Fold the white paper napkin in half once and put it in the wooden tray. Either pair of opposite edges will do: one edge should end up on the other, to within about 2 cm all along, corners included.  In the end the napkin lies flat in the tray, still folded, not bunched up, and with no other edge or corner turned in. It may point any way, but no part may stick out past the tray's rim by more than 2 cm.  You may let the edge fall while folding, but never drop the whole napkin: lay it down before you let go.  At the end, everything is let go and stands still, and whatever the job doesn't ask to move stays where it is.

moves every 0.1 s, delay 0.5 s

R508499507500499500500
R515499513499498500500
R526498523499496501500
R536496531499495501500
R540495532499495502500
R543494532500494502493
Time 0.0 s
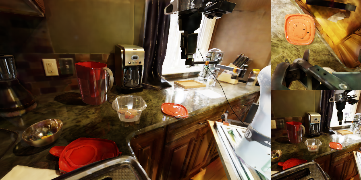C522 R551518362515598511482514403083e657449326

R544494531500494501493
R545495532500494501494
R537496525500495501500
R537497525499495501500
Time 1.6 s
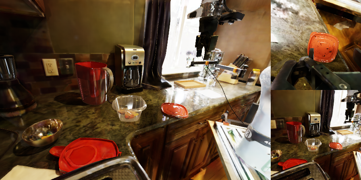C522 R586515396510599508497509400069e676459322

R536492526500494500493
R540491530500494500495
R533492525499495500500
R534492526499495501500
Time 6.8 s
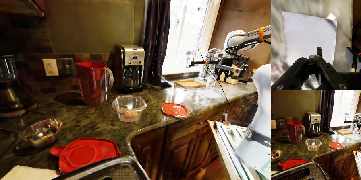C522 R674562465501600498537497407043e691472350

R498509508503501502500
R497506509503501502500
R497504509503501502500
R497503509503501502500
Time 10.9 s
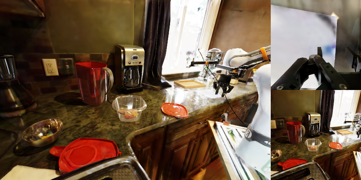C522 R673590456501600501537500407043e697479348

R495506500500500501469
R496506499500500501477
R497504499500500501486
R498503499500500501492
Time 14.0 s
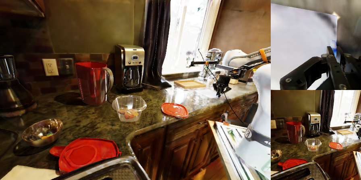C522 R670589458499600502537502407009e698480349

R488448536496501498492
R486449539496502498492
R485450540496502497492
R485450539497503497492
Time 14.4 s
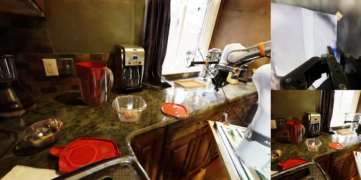C522 R667578464498600504535504406009e697479351

R487455534497503497492
R490460528497503497492
R495468517497502498492
R498475508497501498492
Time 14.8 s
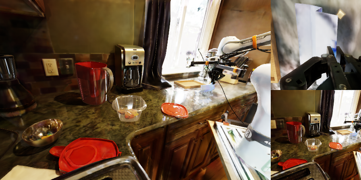C522 R663567476497600503533504406009e693478359

R500479501497501498492
R500480498497500498492
R499480498498500498492
R498480498498500498492
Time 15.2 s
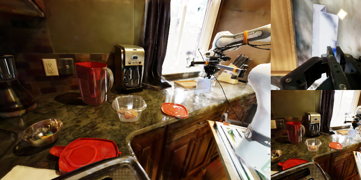C522 R659560486498600503531503405009e690478368

R498482499498499498492
R498485498499499498492
R499491499
R501497499
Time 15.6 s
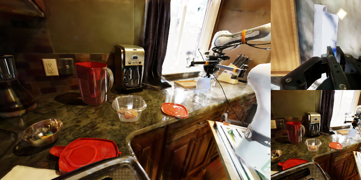C522 R659559486498600502530502405009e688477369

R502501499
R501504499
R501504499
R501504500
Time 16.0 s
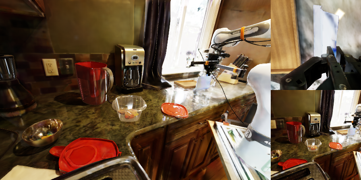C522 R659554486500600501530501405009e686475370

R500504500
R499503500
R499502500
R499502500
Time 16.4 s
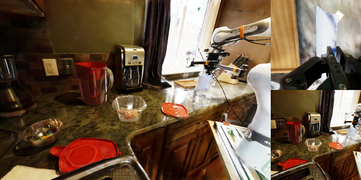C522 R659554486501600500530500405009e685474370

hold
hold
hold
hold
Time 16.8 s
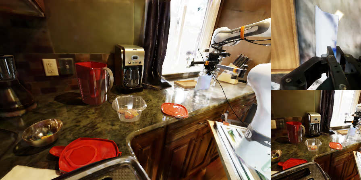C522 R659555486500600500530500405009e686475370

hold
hold
hold
hold
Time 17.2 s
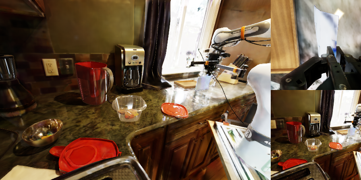C522 R659555486499600500530500405009e686475370

R497500509
R493500518502500500492
R488499532
R484500544503500500492
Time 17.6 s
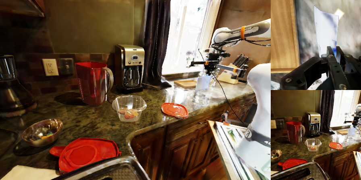C522 R659555486499600500530500405009e686475370

R485501546
R484502549503501500492
R484502551503501501492
R487501548503502501492
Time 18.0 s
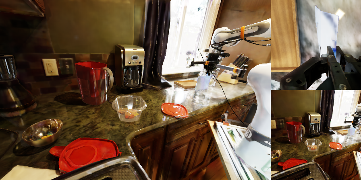C522 R657554487499600501531502405009e685476372

R486501550503502501492
R485501552502502501492
R486500549502502501492
R485499550502502500492
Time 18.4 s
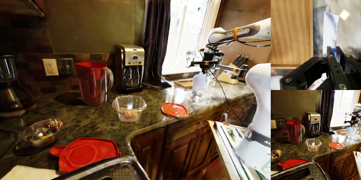C522 R651554500498600505532506406009e681480381

R485499550502501500492
R487498545
R486501546501501500492
R486504547
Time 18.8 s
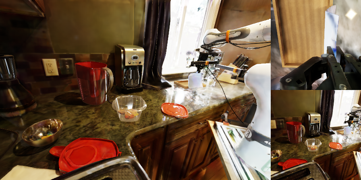C522 R647554511496600509532509406009e677484389

R490516537
R494526526
R499533514498500498492
R503534507
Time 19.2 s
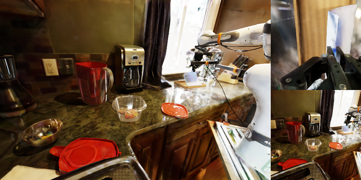C522 R641555525495599512531513406009e669492399

R506532501498500498492
R506529497499500497492
R507524488499500497492
R509520481499500496492
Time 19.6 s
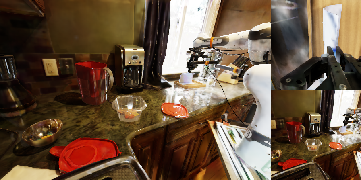C522 R639565530495599510531511405009e664499405

R508510484499501497492
R508509484499502496492
R507508486500502496492
R505508487500502496492
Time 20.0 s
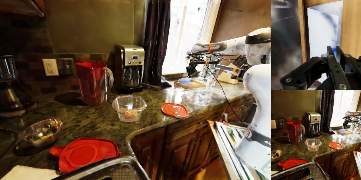C522 R640576527495600506531508405009e666502405

R504504491500502496492
R504503494500502496492
R504503497501502496492
R504504499501502496492
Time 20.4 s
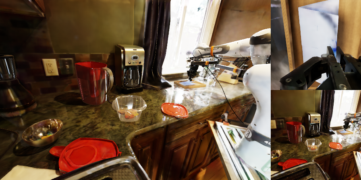C522 R642581522495600504532505405009e670503403

R505505500501502496492
R505506500501502496492
R505506501501502496492
R505506501501502497492
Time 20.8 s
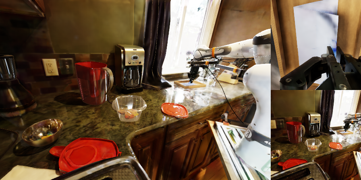C522 R642584519495600502532503405009e672503402

R504503502501502497492
R504501503501502497492
R503499504502502497492
R503498505502502497492
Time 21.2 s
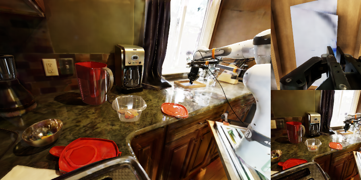C522 R643587518497600501532502405009e673503402

R503498505502502498492
R503498505502502498492
R503498504501502498492
R502498502
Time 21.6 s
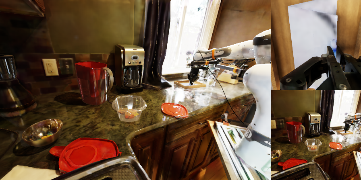C522 R643588517497600501533502405009e673503402

R502498502
R501497501
R501497501
R500497501
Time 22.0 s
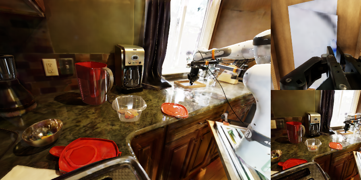C522 R643588518498600502532503405009e673503402

R500498501
hold
hold
hold
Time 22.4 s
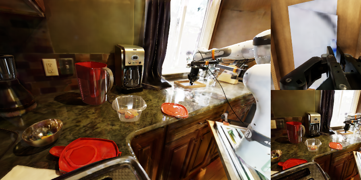C522 R644588518498600502531503405009e673503402

hold
hold
hold
hold
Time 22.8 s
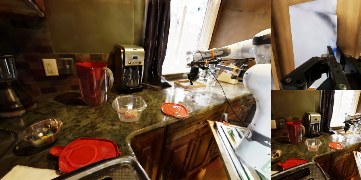C522 R644587519500600502531502405009e672502402

hold
hold
R499501499500500501527
R499501499500500501527
R499501499500500501526
R499501499500500501518
R499501499500500501509
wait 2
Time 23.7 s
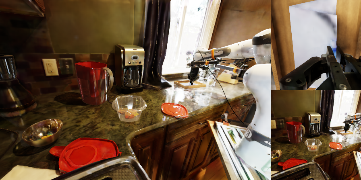C522 R644587519500600503531502405022e672502402

hold
hold
hold
hold
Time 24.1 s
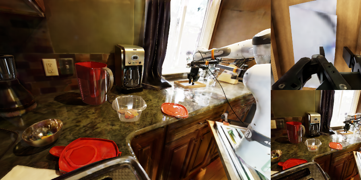C522 R644587519500600502531502405036e672502402

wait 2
R500490500
R499481500
R499462502
R500447502
R501435504
R501429507498499497500
R501437507498498497505
R499448507498498497505
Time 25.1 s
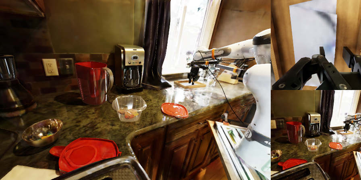C522 R643585519497600503530504405035e672501402

R498468505497498497500
R499483502497498498500
R500492500497499498500
R501496499498499498500
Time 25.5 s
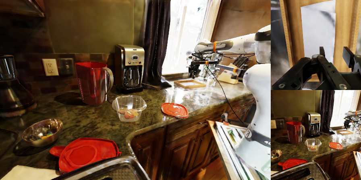C522 R643565522497600505529505404038e669497402

R502497499
R501497499
R501497499
R500497500
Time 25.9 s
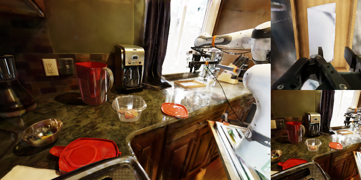C522 R643559523498600504530505405040e666495403

hold
hold
hold
R502499499
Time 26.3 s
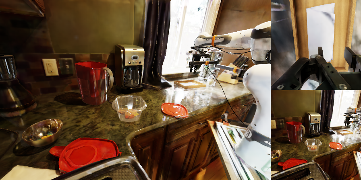C522 R643559523499600503530503405040e665495403

hold
hold
hold
hold
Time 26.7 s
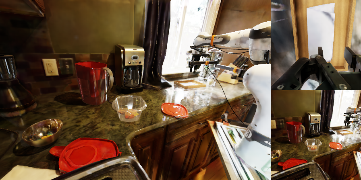C522 R643559523499600502530503405040e664495404

hold
hold
hold
hold
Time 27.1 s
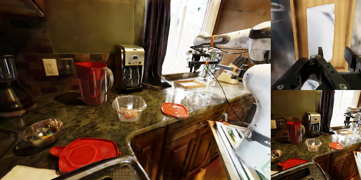C522 R643559523499600502530503405040e664495404

hold
hold
hold
hold
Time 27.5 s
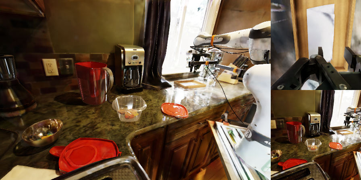C522 R643558523500600503530503405040e664495404

hold
